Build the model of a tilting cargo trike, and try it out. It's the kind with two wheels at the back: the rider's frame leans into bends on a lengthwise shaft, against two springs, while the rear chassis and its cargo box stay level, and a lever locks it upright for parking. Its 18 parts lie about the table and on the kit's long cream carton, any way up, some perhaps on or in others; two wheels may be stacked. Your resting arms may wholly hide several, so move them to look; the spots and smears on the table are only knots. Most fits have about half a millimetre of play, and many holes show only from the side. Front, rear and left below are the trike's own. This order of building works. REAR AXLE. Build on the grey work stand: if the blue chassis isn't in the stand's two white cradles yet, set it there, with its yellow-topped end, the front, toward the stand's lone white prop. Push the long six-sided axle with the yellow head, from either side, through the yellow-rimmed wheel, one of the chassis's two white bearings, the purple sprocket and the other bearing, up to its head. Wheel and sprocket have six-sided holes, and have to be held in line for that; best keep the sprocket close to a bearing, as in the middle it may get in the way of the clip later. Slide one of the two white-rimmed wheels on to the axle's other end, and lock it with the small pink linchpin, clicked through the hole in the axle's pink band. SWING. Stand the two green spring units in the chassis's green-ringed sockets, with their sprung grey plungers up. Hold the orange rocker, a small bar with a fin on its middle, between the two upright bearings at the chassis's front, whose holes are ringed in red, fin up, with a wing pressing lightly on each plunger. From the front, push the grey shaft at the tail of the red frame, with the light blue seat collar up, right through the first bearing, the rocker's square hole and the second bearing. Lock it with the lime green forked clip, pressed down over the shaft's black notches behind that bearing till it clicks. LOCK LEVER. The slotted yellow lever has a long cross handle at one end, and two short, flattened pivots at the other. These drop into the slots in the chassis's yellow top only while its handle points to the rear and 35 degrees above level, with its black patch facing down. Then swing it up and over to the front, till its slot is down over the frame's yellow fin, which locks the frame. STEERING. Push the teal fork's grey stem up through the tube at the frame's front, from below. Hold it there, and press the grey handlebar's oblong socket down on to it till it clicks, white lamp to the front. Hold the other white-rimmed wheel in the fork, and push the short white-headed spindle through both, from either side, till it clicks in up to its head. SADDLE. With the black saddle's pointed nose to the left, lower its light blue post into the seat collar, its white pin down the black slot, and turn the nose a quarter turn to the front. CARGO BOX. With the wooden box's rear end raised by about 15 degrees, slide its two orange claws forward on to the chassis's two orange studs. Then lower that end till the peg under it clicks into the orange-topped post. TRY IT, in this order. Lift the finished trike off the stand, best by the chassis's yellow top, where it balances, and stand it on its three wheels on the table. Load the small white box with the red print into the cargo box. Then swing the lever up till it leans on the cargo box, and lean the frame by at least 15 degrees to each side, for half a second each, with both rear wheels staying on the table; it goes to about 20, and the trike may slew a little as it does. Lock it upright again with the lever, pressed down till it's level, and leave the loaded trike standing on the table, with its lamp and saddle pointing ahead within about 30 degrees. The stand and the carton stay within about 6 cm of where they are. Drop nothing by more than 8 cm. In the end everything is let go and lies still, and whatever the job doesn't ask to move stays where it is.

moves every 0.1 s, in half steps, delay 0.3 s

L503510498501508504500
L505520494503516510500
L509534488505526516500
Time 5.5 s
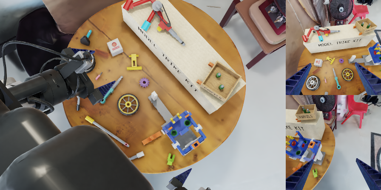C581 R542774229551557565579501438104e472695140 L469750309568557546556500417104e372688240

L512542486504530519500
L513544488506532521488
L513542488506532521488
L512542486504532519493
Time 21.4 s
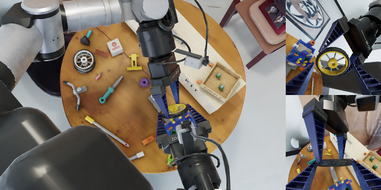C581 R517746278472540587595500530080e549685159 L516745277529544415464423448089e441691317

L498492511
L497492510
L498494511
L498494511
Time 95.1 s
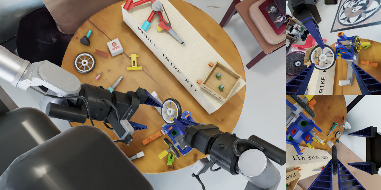C581 R523762273439569540422440485012e534706185 L505764272584550480449564442088e392695306

R552498516500486480490 L499526488512514493500
R547512509500484480490 L499528486514516492460
R559524508497480472490 L502532479519524486460
R560532507499480468490 L496540478519524486460
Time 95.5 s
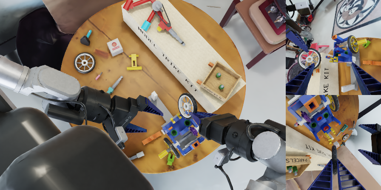C581 R534762277446577534416452475012e541700193 L504769269585546474447571454088e391700299

R551542501500478470490 L497540482519524486469
R539558488498478471490 L497538482519522486482
R533564488498480471490 L498536484519522488493
R518546487498488481490 L497526490511514494500
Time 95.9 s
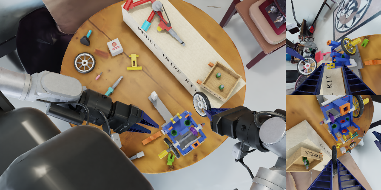C581 R545768278459587526412471462012e544696200 L505775263584541464450583476031e392705291

R512546486500488483490 L502522489511514492500
R518560481500482477490 L501526482516518488500
R513556480497486482490 L500524487513514490500
R504554475498488481490 L500524487513516490500
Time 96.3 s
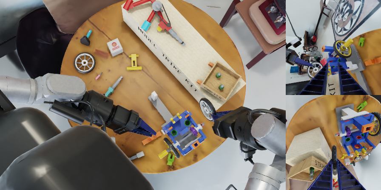C581 R551778276472593523413486452012e543696201 L504781260582538457454589493024e396709285

R500556473499486478490 L501526484514520489500
R494548472498486484490 L500524487511516492500
R497522490500492493490 L502526486513516490500
R498506497 L503528480516520488500
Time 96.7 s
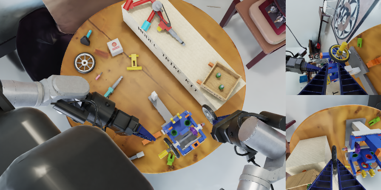C581 R553790271484597519417498444012e541698200 L504786256578537450462592508024e401712282

L502522486511514492500
L503518490508510497500
L506516488506508495500
L508512487505508496500
